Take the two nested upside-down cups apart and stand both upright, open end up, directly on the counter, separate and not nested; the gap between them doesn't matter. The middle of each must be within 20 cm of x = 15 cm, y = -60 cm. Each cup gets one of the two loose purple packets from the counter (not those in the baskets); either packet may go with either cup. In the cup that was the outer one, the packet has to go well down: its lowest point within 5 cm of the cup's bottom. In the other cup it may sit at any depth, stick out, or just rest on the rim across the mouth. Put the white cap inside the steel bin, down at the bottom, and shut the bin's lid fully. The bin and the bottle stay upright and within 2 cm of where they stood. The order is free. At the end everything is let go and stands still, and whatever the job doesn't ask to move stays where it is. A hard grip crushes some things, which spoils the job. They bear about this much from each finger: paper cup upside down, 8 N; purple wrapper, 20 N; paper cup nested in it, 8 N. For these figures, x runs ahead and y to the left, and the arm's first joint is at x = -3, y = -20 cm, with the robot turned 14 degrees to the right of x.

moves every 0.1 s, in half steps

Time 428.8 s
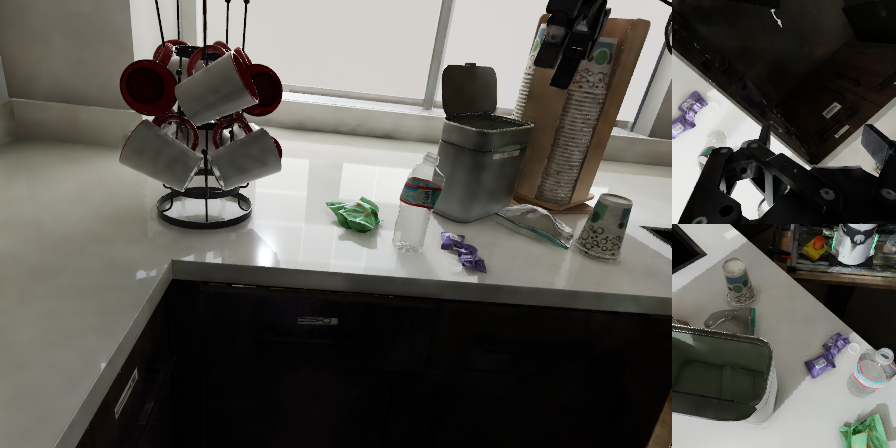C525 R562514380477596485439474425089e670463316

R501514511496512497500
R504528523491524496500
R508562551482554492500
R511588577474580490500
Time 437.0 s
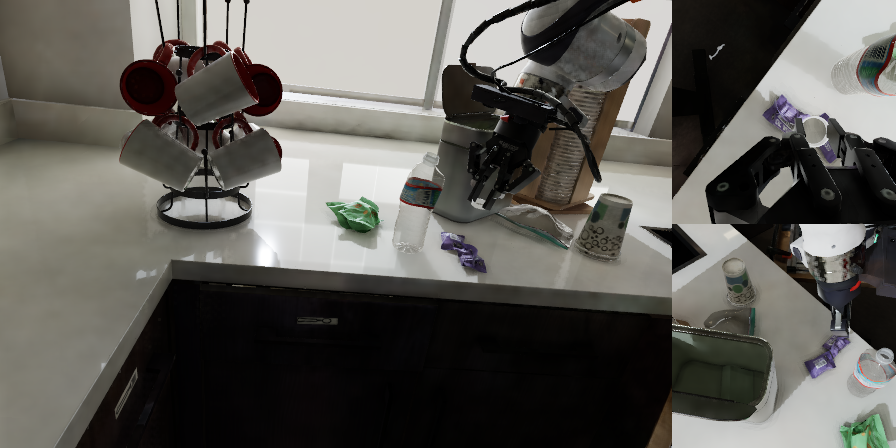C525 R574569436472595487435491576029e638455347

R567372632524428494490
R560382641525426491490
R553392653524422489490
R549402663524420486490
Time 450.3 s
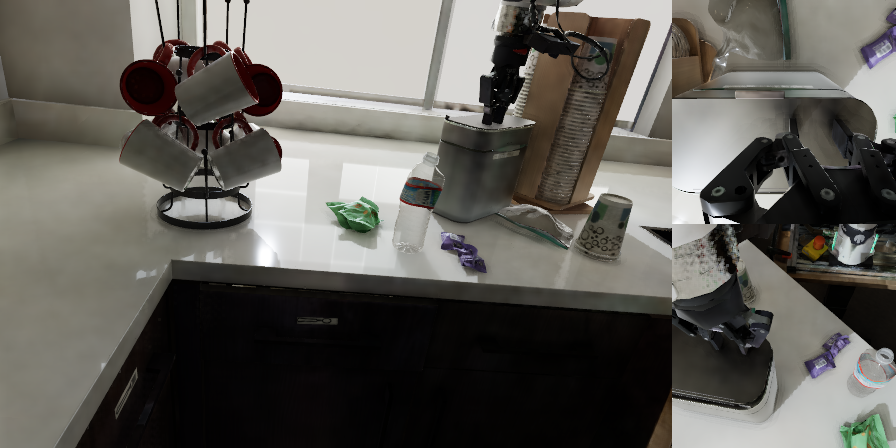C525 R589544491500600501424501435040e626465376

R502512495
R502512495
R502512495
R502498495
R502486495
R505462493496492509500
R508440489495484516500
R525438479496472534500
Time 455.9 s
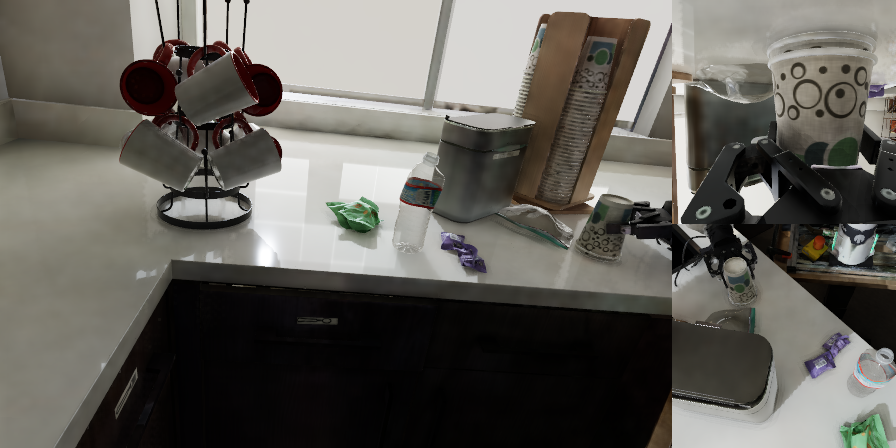C525 R644582458408529526472499404076e656470384

R505538509
R504532507
R504528507
R506528506
R506528506
R506528506
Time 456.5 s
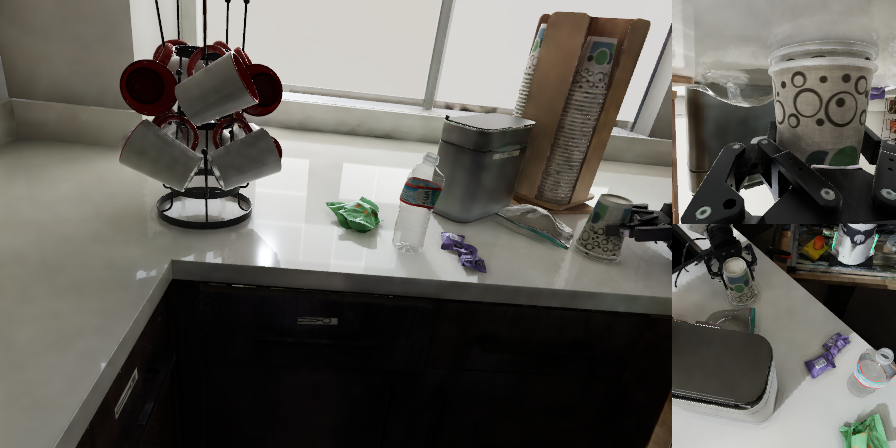C525 R644583458408529526472500404076e656471385

R505528504
R505526504
R505524502
R505524502
R505524502
R505522502
R505522502
R505522502
R505522502
R505522502
R505522502
R505522502
R505522502
R505518502
R505512502
R505500502
R505486502
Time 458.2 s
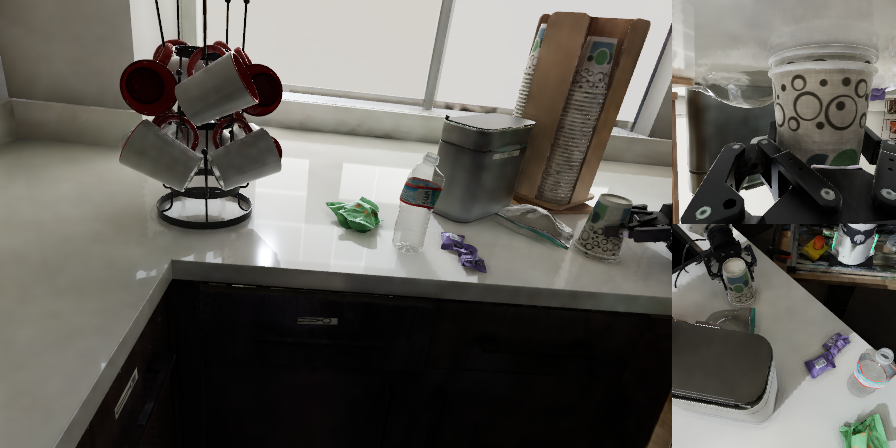C525 R645584459408529526473500404076e656471385

R505464502
R504442500
R503414496
R501392493
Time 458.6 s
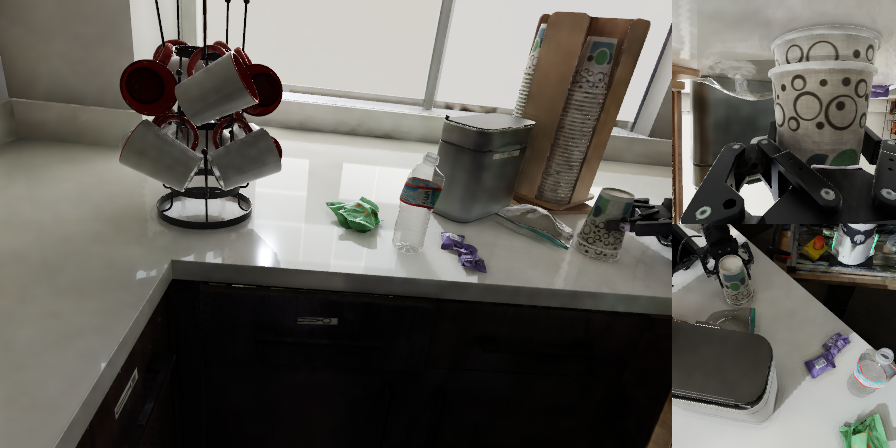C525 R646580461408530527472502404076e656470383

R498378488
R495372482
R491376480
R488384475
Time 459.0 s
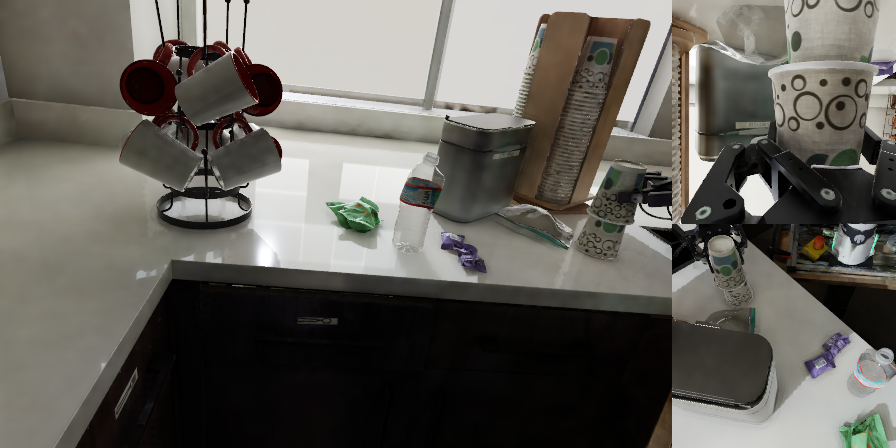C525 R647564462409530527472502404076e655464374

R485406474
R484426472494500501500
R483452470494500501500
R485470469494500501500
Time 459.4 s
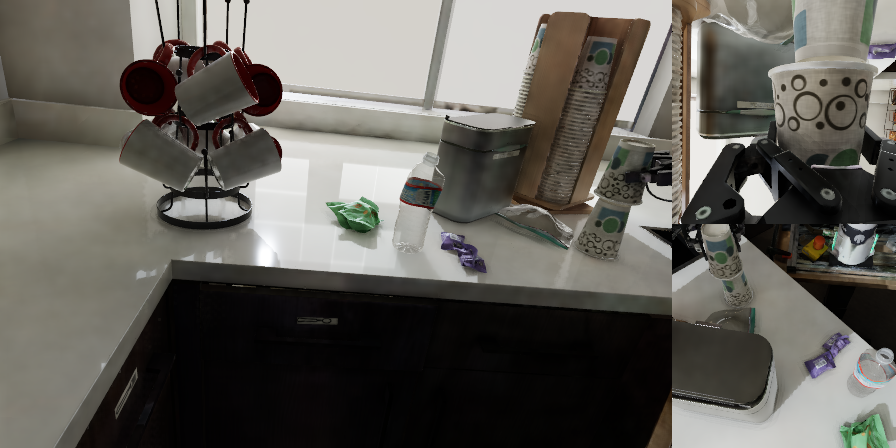C525 R647556463409531528472503404076e654461368

R485482469494500501500
R486484471493500499500
R487484473493498499500
R488482475493498499500
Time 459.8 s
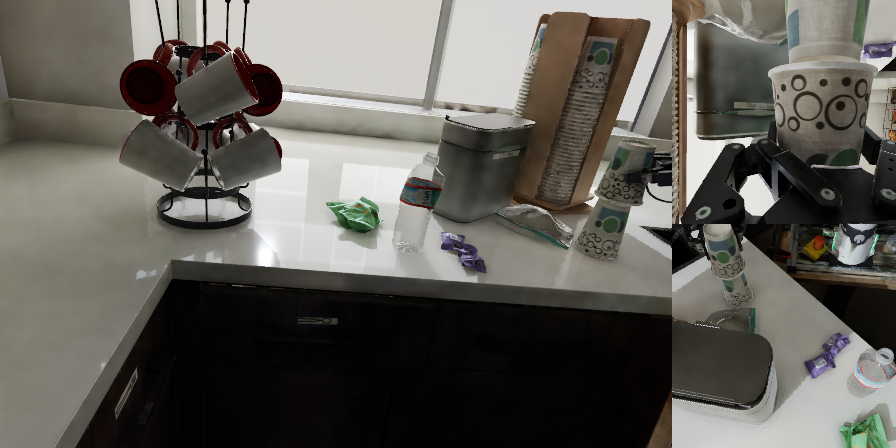C525 R646556461409531527473502404076e654461367

R488482479
R492484486
R495490491
R499496498
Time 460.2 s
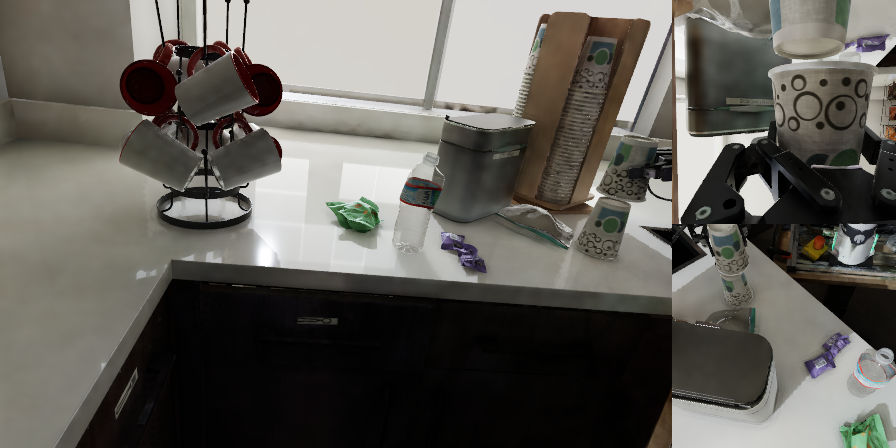C525 R645553459408531526473500404076e653459363

R501504502
R502506503
R503506505
R503506505
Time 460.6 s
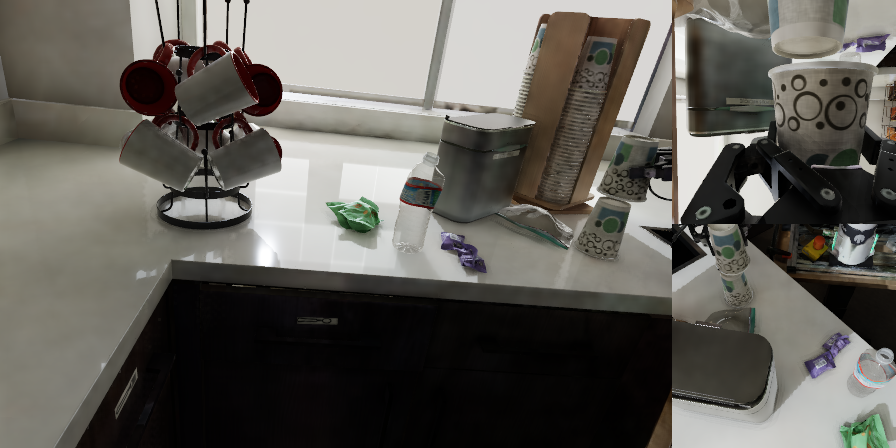C525 R645553458409531526473500404076e653459363

R502504503
R502504503
R502504503
R502504503
R502504503
R502500503491504505500
R499496503481508511500
R495488498457518522500
R488480495437528531500
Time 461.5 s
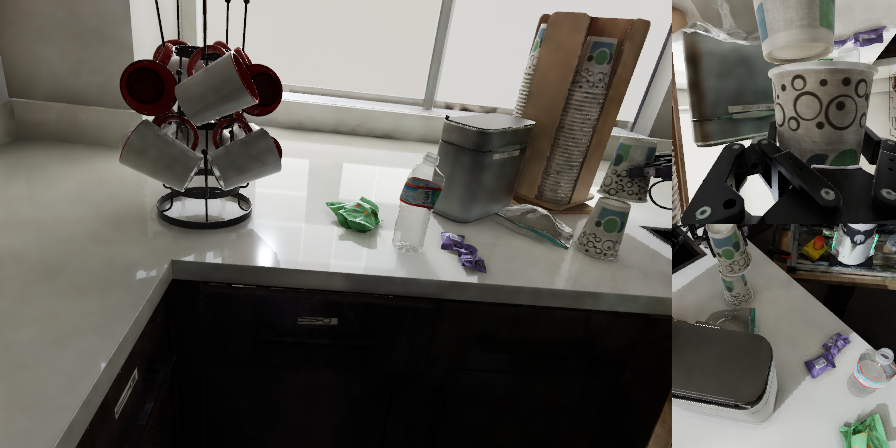C525 R645554458409531526468486406076e653459363

R475478489418536541500
R464476481408540549500
R449480469399542554500
R438484463396542556500
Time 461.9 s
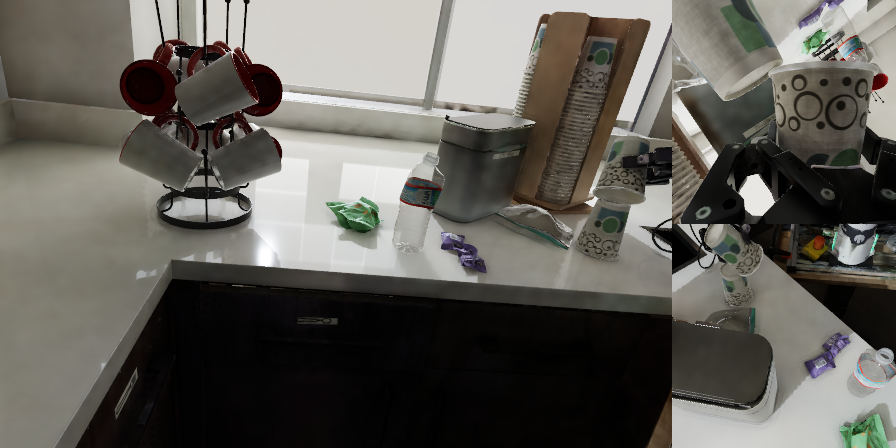C525 R641554457408525529461438431076e653459362

R427496458391542556500
R418510456387542556500
R410520458383542558500
R404528459382540559500
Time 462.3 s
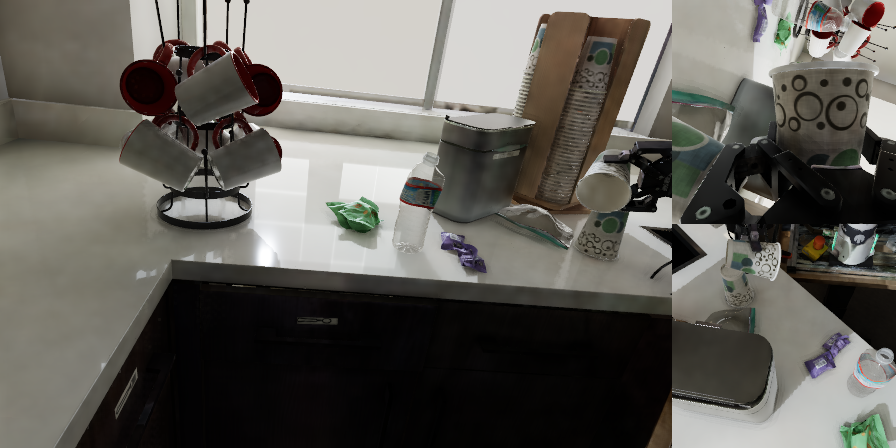C525 R630558452408519534475404486076e651458358

R403536462380538560500
R403542465378538561500
R408548471376536562500
R415550474376536562500
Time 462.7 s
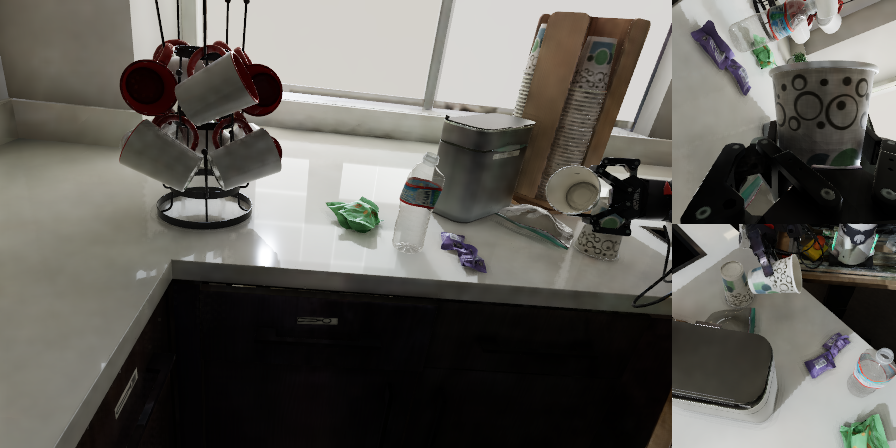C525 R615566447409515539506412548076e649457358

R428554481375536563500
R439560488376536565500
R455562493382534563500
R469564497389534559500
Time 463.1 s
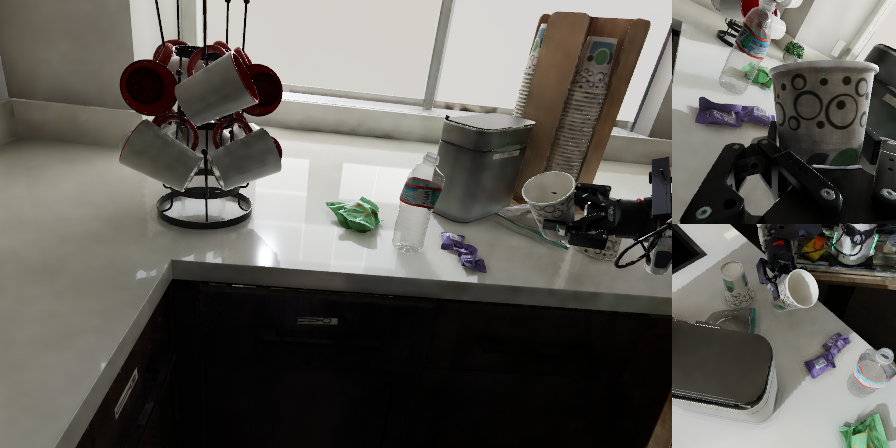C525 R606574444412514545537461584076e646458362

R489562497413526546500
R503556496435522536500
R517544493462514521500
R523532492478510514500
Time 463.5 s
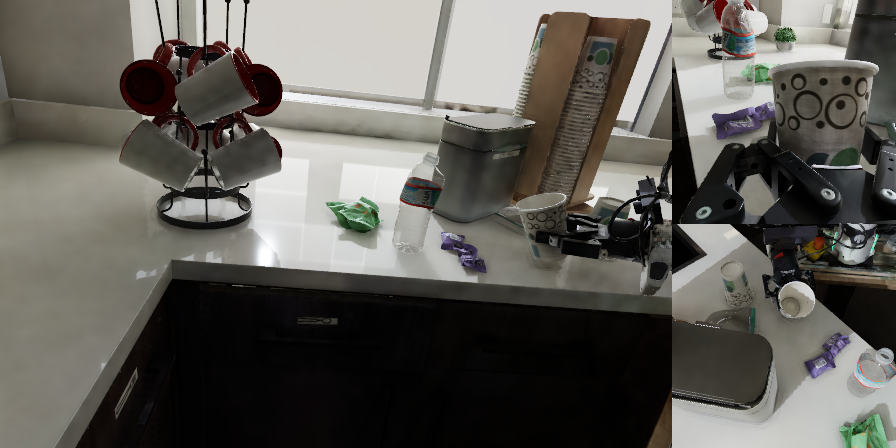C525 R605583442414517548548495588076e645461369

R531518490490508510500
R541510487494506506500
R547514481495506503500
R548516476494504501500
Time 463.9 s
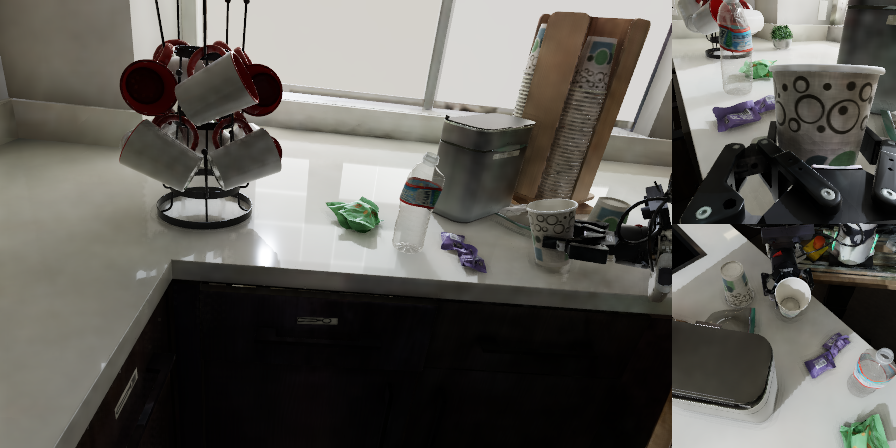C525 R609585441414517549549498587076e646461371

R544516476493504499500
R537514477495502498500
R526508481495502498500
R519506485
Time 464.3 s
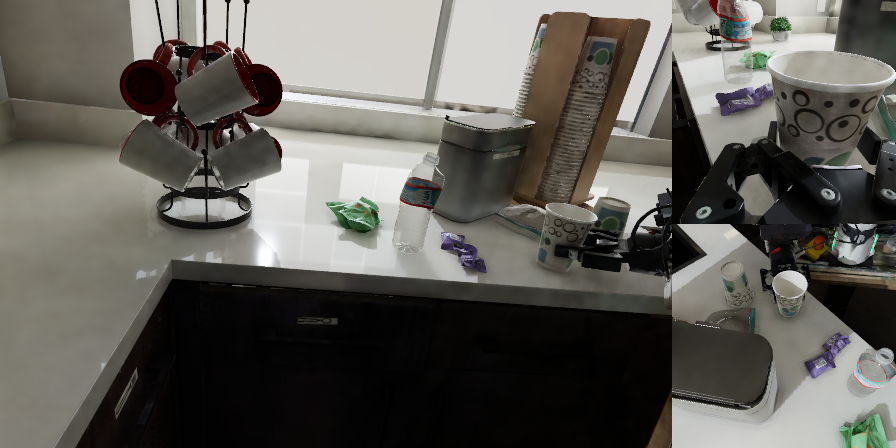C525 R614588439415520549550499587076e648462371

R512502489
R509500491
R508498493
R506498494
R506498494
R506498494
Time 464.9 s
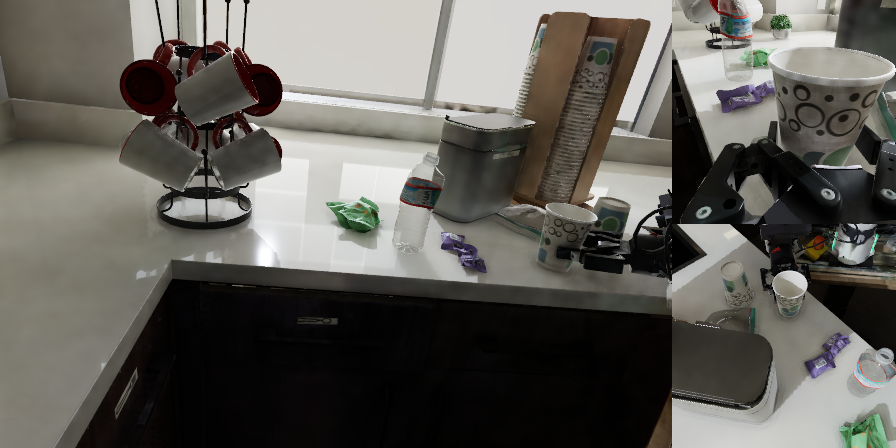C525 R615588438415520549550499587076e648462371

R506498494
R504496495
R502496499
R500494500
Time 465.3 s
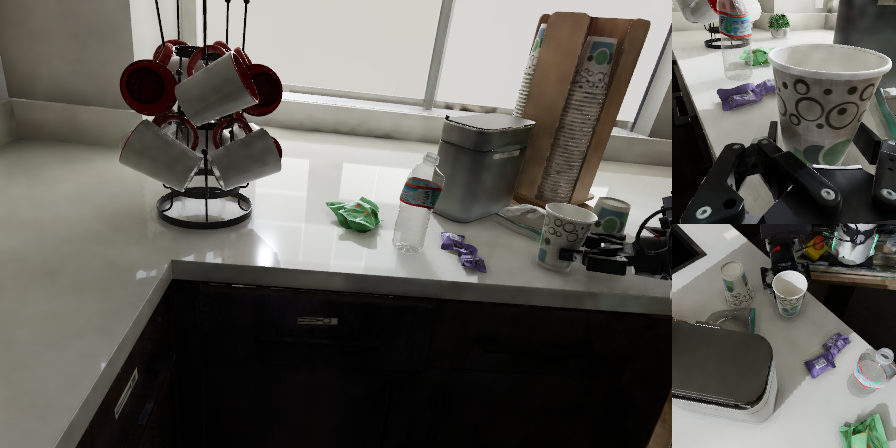C525 R616589437416521550551500586076e648462371

R498494501
R497494502
R497494502
R497494502
R497494502
R497494502
R498494501
R498496501
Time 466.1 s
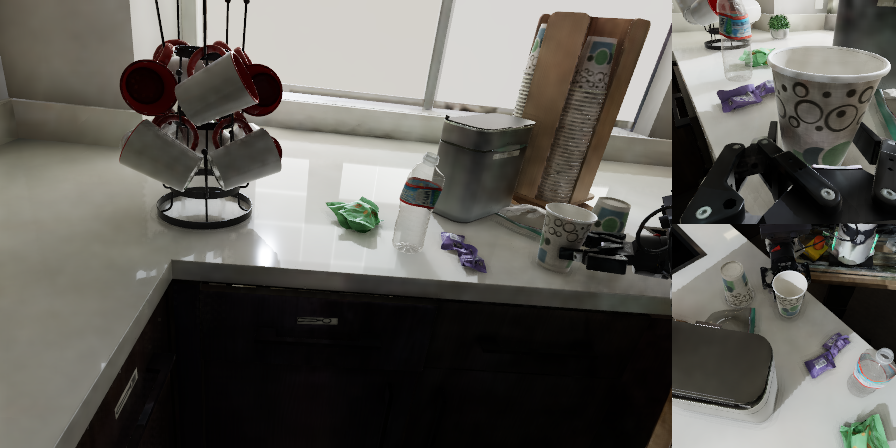C525 R616588438416520549551500586076e648462371

hold
hold
hold
hold
R499500498499500498513
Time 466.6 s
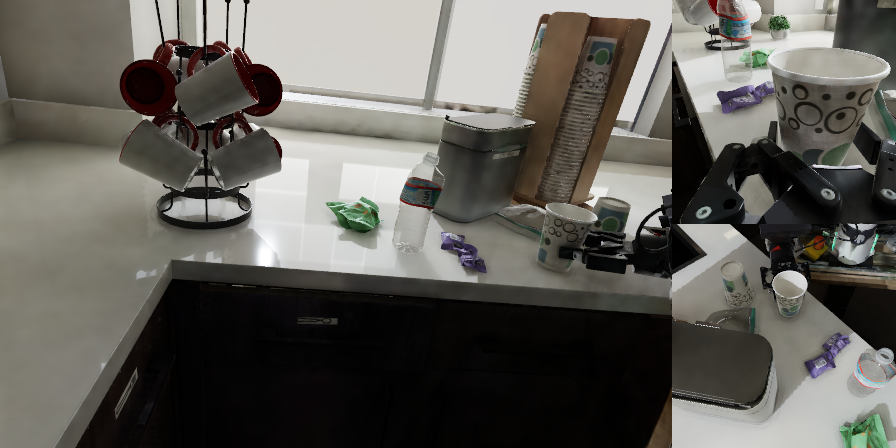C525 R616588438415520549550500586077e648462370

R499500498499500498513
R499500498499500498511
hold
hold
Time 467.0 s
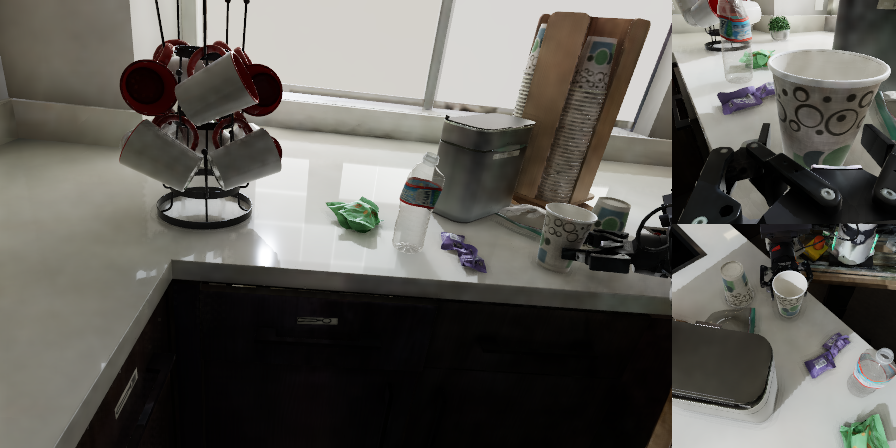C525 R615587438415520549551500586089e648461370

hold
hold
R502504499
hold
hold
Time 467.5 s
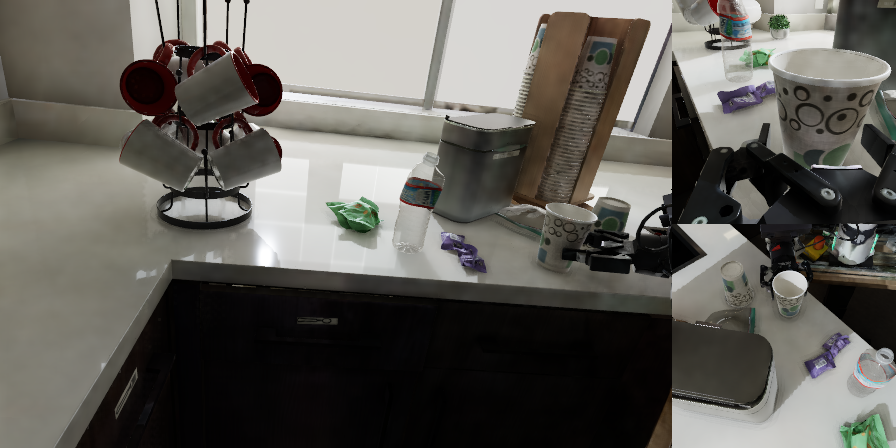C525 R616588437416521549551500586089e648461369

hold
R507498496
R517494493
R540484482
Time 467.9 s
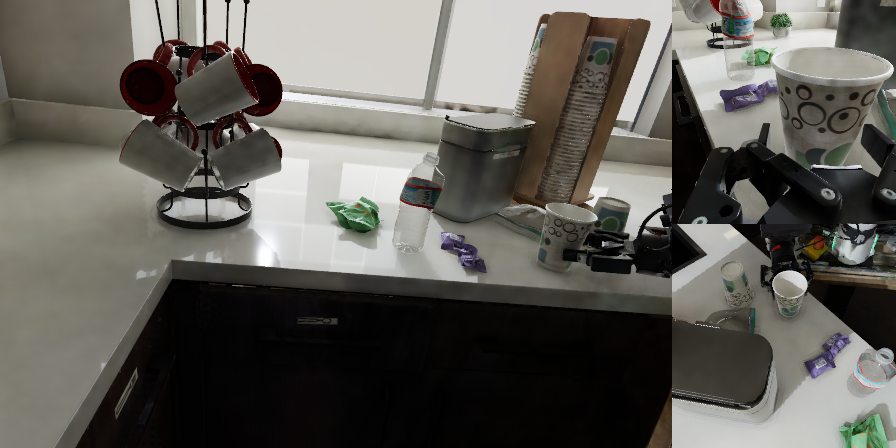C525 R616588437415521548549500587089e649461368

R562474475
R574462473515500494500
R575452474528498489500
R557438484559490474500
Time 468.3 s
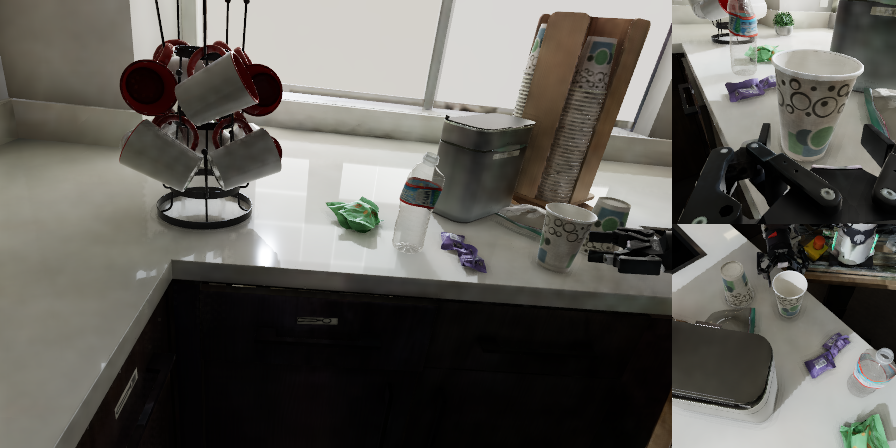C525 R626584433415523548547493588089e652459363

R544430492584482462500
R535424506605474451500
R535420513615472443500
R543418524622470439500
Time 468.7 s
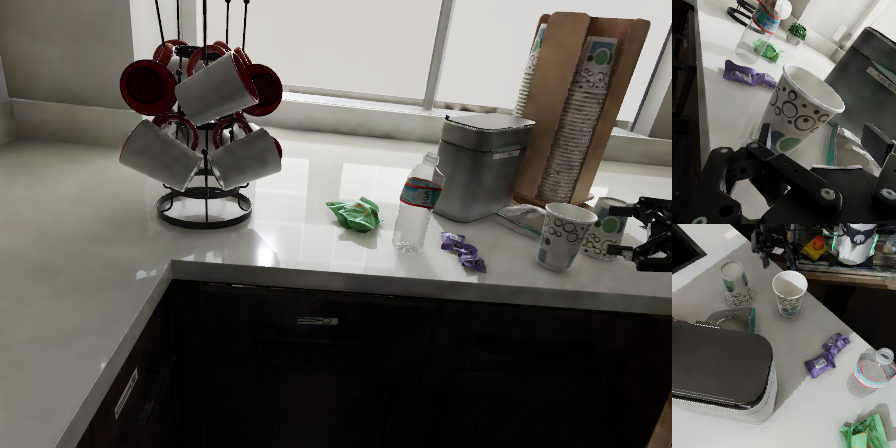C525 R630574433414521547528443577089e653457353

R551418534624468435500
R558422543625468433500
R561428548624468431500
R561438556621468430500
